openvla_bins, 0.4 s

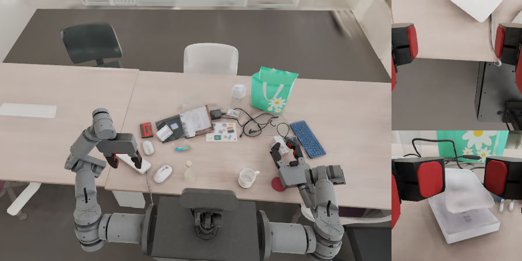R 529 79 1488, -16 -77 62, 99 -13 8, 19. L -374 185 1310, 0 55 84, 100 6 -3, 106. Camera 1364, 0 -54 -84

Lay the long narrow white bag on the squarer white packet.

129 132 135 128 128 128 24 128 128 128 128 128 128 255
